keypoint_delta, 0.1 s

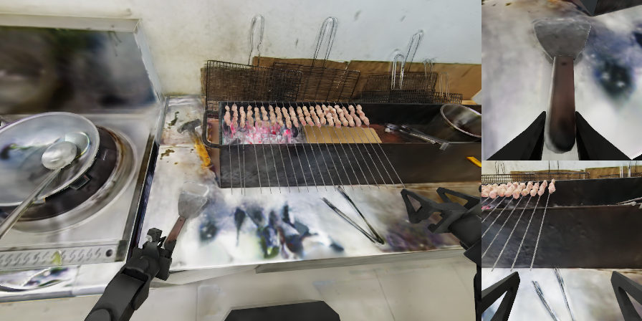R 484 407 198, -8 36 93, 100 1 8, 99. L -173 620 117, 23 65 73, 96 0 -29, 30. Camera 667, 6 83 56, 100 -7 0

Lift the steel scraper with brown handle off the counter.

L497496499471499510529499492
